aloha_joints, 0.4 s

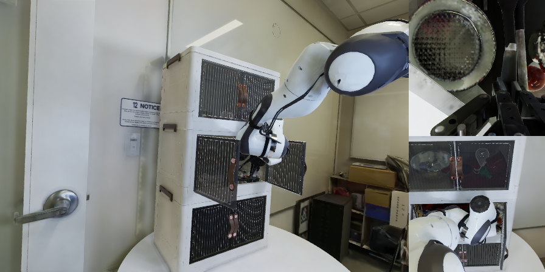R joints 24 52 -38 -94 50 162 98, 778 -165 313, 46 -21 -87, 57 -67 46, 10. Camera 143 555 536, 82 -57 -3, -57 -82 6
[0.417, 0.905, -0.669, -1.633, 0.868, 2.824, 1.703, 0.11]

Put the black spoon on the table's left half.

[0.565, 0.957, -0.734, -1.740, 0.879, 3.142, 1.728, 0.00]
